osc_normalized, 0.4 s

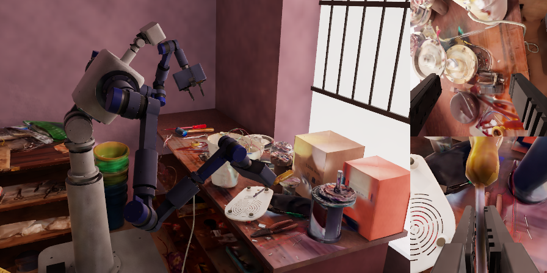R 461 -545 187, 68 13 -73, 28 -95 10, 6. L 445 124 371, 26 -42 -87, -93 13 -35, 49. Camera -243 -1652 849, 36 87 -34, 93 -38 0

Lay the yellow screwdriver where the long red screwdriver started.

[-0.165, -0.443, -0.458, 0.093, 0.187, -0.116, 1.00, 0.000, 0.000, 0.000, 0.000, 0.000, 0.000, -0.19]
